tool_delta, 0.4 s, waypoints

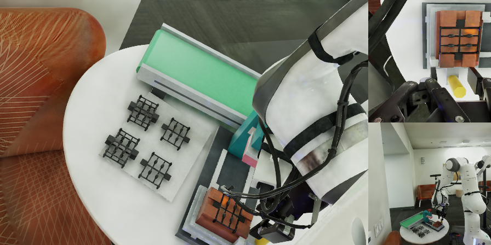R 396 598 405, -5 100 8, 32 -6 94, 46. Camera 702, 30 69 66, 92 -40 0

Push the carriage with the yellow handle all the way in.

R462467511495519499454
